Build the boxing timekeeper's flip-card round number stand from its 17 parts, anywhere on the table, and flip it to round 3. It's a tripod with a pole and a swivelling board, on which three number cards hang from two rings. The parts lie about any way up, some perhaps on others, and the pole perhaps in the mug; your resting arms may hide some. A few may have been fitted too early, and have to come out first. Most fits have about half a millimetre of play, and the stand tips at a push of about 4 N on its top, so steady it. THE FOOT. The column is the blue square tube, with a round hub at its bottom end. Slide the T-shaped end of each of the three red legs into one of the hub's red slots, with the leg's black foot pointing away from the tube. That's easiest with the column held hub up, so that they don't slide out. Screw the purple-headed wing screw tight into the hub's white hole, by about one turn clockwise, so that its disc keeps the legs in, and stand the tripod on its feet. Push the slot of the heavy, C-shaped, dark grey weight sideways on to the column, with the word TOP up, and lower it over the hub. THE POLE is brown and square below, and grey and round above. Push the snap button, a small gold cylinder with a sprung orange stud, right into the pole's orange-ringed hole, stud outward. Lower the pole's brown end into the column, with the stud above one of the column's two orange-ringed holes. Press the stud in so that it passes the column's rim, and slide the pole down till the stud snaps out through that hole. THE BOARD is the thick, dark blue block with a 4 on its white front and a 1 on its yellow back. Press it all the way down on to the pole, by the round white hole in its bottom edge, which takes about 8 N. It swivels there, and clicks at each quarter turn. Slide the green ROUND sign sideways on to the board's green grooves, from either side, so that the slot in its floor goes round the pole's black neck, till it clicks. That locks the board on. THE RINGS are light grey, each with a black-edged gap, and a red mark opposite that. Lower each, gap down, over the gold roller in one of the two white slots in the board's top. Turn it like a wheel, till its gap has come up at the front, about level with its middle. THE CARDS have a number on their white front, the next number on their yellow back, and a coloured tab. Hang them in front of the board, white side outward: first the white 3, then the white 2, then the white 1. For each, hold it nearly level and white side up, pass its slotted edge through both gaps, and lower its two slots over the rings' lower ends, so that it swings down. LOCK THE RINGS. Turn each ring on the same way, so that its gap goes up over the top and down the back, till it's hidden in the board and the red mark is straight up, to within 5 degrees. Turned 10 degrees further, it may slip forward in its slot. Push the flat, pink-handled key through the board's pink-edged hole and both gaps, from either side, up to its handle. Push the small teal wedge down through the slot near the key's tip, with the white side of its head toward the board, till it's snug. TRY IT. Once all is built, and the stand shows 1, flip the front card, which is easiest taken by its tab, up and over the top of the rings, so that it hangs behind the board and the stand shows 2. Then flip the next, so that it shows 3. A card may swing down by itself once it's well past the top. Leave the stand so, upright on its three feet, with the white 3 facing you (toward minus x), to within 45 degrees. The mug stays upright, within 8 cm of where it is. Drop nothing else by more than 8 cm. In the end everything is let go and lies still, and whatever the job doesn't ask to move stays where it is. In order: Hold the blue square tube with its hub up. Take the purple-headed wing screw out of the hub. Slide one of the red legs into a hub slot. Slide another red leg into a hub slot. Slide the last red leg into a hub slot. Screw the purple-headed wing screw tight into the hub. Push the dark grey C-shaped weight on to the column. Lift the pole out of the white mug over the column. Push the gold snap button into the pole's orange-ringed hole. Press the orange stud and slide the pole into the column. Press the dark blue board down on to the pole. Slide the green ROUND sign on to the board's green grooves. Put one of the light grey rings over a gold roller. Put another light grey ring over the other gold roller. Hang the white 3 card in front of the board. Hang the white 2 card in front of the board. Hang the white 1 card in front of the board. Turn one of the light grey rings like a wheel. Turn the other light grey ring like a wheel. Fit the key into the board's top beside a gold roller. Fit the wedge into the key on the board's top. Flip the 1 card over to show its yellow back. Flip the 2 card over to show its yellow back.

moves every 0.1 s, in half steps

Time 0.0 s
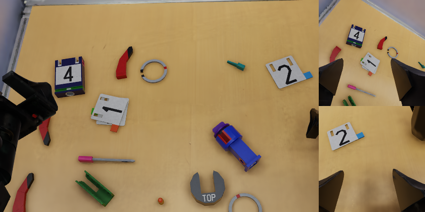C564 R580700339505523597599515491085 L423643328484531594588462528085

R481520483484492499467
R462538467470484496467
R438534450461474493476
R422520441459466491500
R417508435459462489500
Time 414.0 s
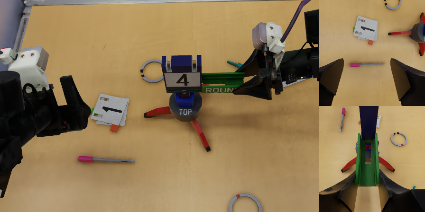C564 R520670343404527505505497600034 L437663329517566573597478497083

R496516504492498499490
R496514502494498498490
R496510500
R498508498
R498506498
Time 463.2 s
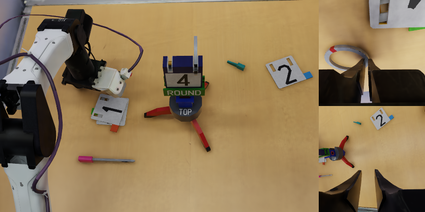C564 R568637321489564576590539479024 L425712369500600501470501405007

hold
hold
hold
L501478492496498498493
L503456484494498498493
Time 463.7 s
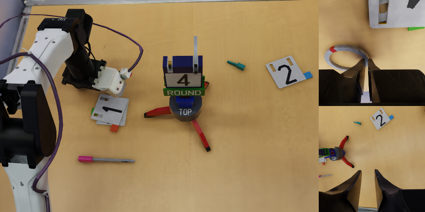C564 R568637321489564576590539479024 L425712368500600499470499405007

L519422487501492490493
L534392498515486481493
L560356504533474462493
L578318505550464446493
L594288498559458430493
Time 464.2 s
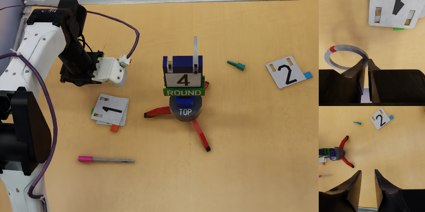C564 R568637321489564576590539479024 L430698365514599504484506401007

L606284491563458420493
L611302486556464410493
L613320482552470404493
L619326478543482397493
L622320474543492395493
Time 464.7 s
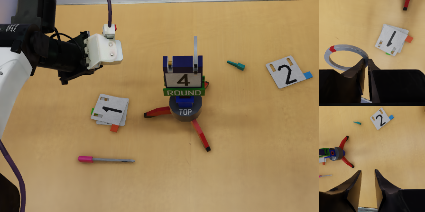C564 R568637321489564576590539479024 L447670356553578533517528406007

L630308469541506393493
L632304461539518393493
L631304451535534397493
L626310441531546402493
L622324432528558414493
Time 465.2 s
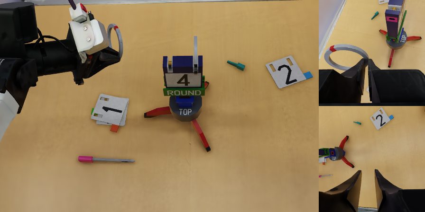C564 R568637321489564576590539479024 L464648349585538537530524407007

L619338422527568426493
L607364423528570442493
L595390423531568456493
L570444441528554470493
L551494460525538482493
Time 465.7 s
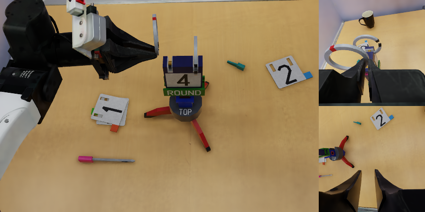C564 R568637321489564576590539479024 L485632339600503503502520402007

L528526474517522491493
L515534483514510495493
L507510485516506495493
L505492488520504495493
L505490488516502497493
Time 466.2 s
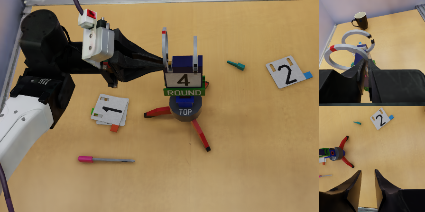C564 R568637321489564576590539479024 L487639338600501497497520402007

L503490490514502497493
L503490490514502497493
L503490490512502497493
L503490490512502497493
L503488490510502497493
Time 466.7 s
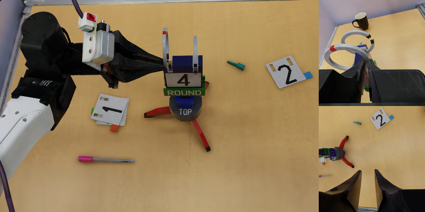C564 R568637321489564576590539479024 L487639337600500497497523403007

L503488492508502499493
L502488494
L500488494
L496486498
L496486500
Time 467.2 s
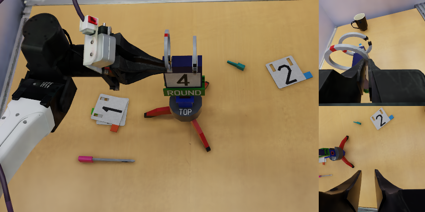C564 R568637321489564576590539479024 L488639336600500496496524403007

L498490502
L498494504
L498494504
L498494504
L498494504
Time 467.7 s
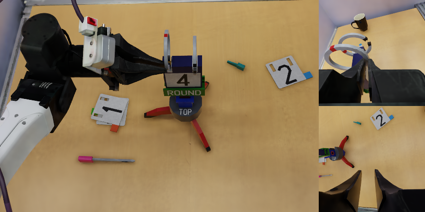C564 R568637321489564576590539479024 L488638336600500495495525403007

L500492504
L500494504
L500496502
hold
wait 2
L500504504514498497493
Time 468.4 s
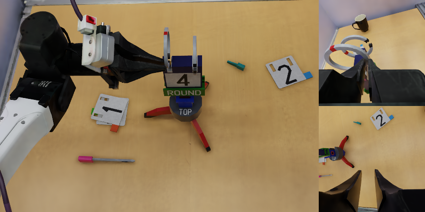C564 R568637321489564576590539479024 L488637336600500495496526404007

L502504506532498494493
L502512504532500494493
L500524500524500496493
L500528498512498499493
L500526498
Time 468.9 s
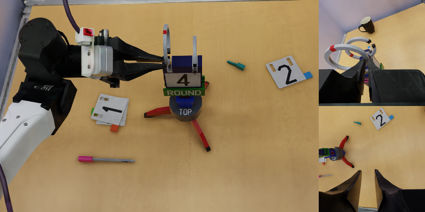C564 R568637321489564576590539479024 L488637336600498495496540408007

L500524498
L498520498
L498520498
L498520498
L500520498
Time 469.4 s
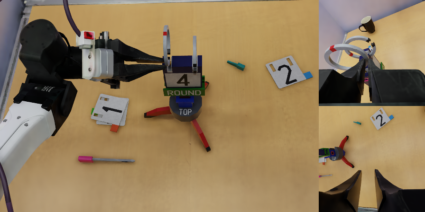C564 R568637321489564576590539479024 L488638336600499495496540409007

L500516498
L500508500
hold
hold
hold
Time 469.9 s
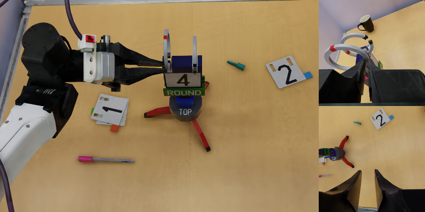C564 R568637321489564576590539479024 L488640336600499495496540408007

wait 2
L502502500
L502504500
L502508500
L502512500
L502508502
L502504502
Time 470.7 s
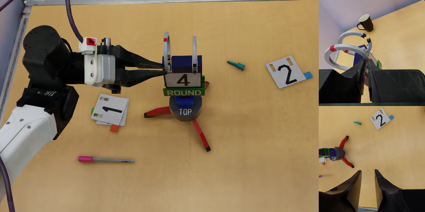C564 R568637321489564576590539479024 L488641336600499495496540408007

hold
hold
hold
L502502502
L502502502
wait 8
L500508502502500500493
L502514502504500500493
L500516502
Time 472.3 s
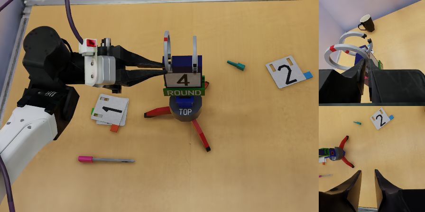C564 R568637321489564576590539479024 L488641336600498496497542409007

L500522502
L500524502
L500528502496500500493
L500524502
L500518502
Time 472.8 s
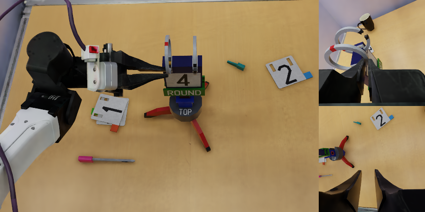C564 R568637321489564576590539479024 L488644336600498496497543410007

L500510502
L500508502
L500508500
L500510500494500502493
L500508500494500502493
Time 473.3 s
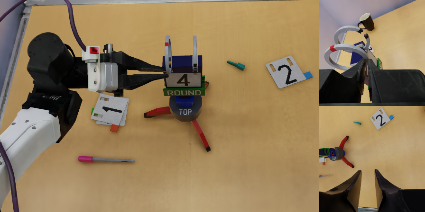C564 R568637321489564576590539479024 L488645336600498496497542409007

L500506500
hold
hold
hold
L500498498480500501493
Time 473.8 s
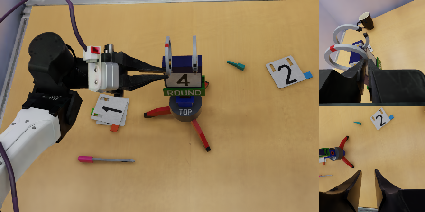C564 R568637321489564576590539479024 L488645336600499496497542409007

L500496494460500503493
L498488494448500502493
L496484494442500502493
L496482496442500502493
L496482500444500502493
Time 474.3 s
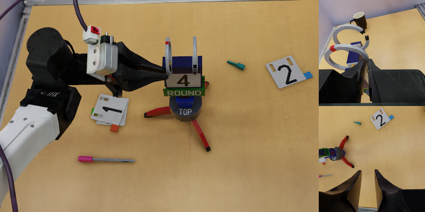C564 R568637321489564576590539479024 L488643335600499497497519402007

L496482502444500502493
L496482502446500502493
L496482502448502502493
L496482502450502501493
L496486506458502503493
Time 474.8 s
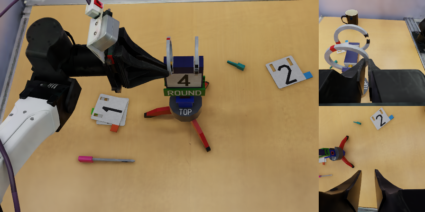C564 R568637321489564576590539479024 L489641336600499498498492400007

L496490506466502502493
L496494504476502502493
L496496502484502501493
L494498500490502501493
L496498500492502501493
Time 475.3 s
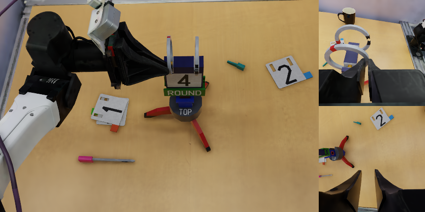C564 R568637321489564576590539479024 L489640337600499498498483401007

L496498500492502501493
L496498500492502501493
L496498500494502500493
L496498498
L496498498
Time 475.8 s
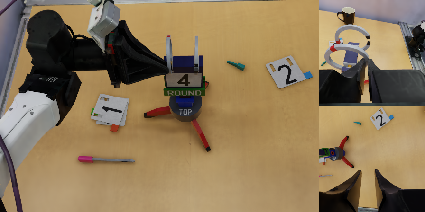C564 R568637321489564576590539479024 L489640337600499498498480402007

L496500496
L498498500
hold
hold
hold
L500492500476500502493
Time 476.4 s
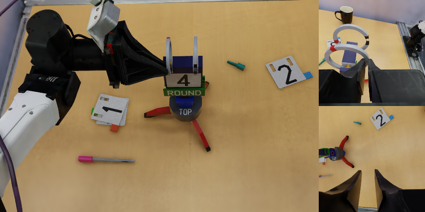C564 R568637321489564576590539479024 L488640336600500497497478403007

L500486496450500503493
L500480500432500505493
L500478502424500503493
L501478508422500503493
L501478510422500503493
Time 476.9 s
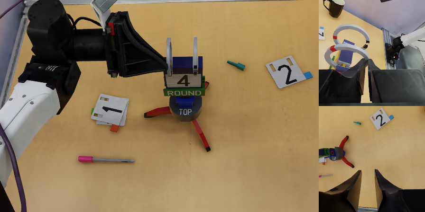C564 R568637321489564576590539479024 L489637338600501497498443418007

L501478510424500503493
L499480512424500503493
L499482512426500501493
L499482514426500501493
L499484516430500501493
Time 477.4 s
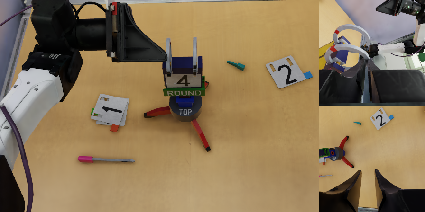C564 R568637321489564576590539479024 L489636341600501497499412453007

L501486516436500502493
L501492514454500501493
L501498512468500500493
L500498506484500499493
L500498504494500498493
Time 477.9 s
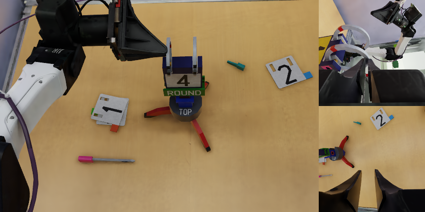C564 R568637321489564576590539479024 L489635344600501497500402480007

hold
hold
L500498500506500500493
L500498500508500499493
L500498500508500499493
L500498500508500499518
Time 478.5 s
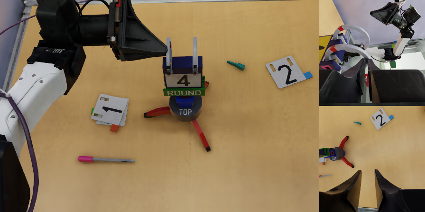C564 R568637321489564576590539479024 L489635344600501497500402482007

L500498500508500499518
L500498500506500500516
hold
hold
hold
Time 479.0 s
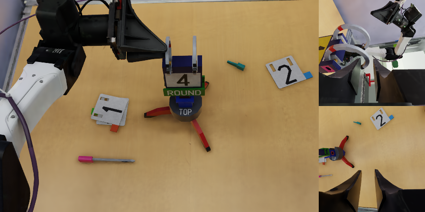C564 R568637321489564576590539479024 L489635344600501497500402479024

hold
L478498496500502500500
L457500493500506500500
L433506494498502500516
L422510495496500502516
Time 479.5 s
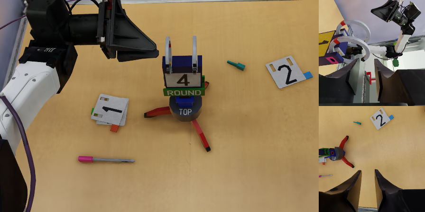C564 R568637321489564576590539479024 L482636345600501497500402478033

L423524493494488504512
L427538485491480509500
L434550478487470517500
L440558472488462525500
L440582470485454543500
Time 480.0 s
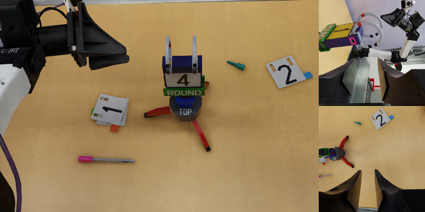C564 R568637321489564576590539479024 L468642347599508513511402480039

L438602468482448559500
L435622460481452581500
L433634452479458598500
L434632450477474608500
L434624450478486612500
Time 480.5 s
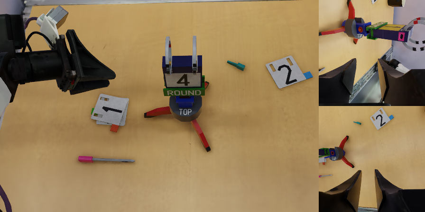C564 R568637321489564576590539479024 L456660344577553536558418496039

L439608456478502614500
L447602457478516612500
L449606463471526610500
L447614463467532606500
L454618469467538600500
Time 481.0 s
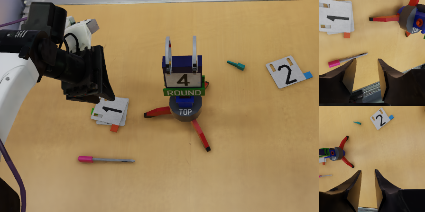C564 R568637321489564576590539479024 L451677341535591522594467491039

L460614475466544594500
L473610482473538574500
L483606487478532556500
L485582479482518533500
L488564475487510519500
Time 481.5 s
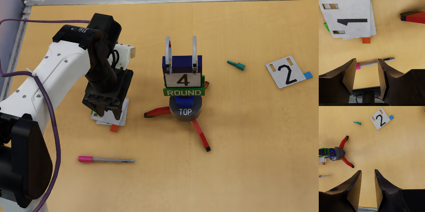C564 R568637321489564576590539479024 L450697341504600504596497473039

L490540475491504511500
L492526474493502509500
L495516478493502509500
L496514476493500509500
L496514474490500507500
